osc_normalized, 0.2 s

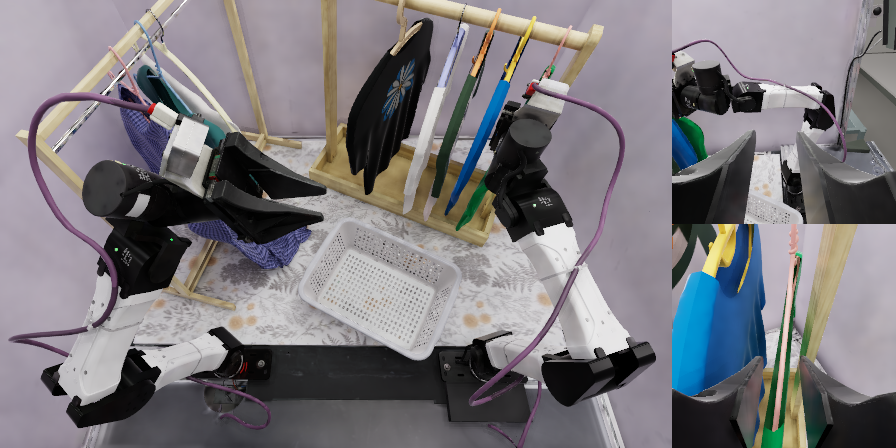R 366 -311 449, 90 -44 0, -44 -90 2, 31. L 71 67 610, -5 -95 31, -100 5 -1, 35. Camera -177 31 961, 52 2 -85, 2 -100 -1

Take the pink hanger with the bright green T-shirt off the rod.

[0.033, -0.031, -0.018, 0.004, -0.004, -0.008, 0.33, 0.000, 0.000, 0.000, 0.000, 0.000, 0.000, 0.25]
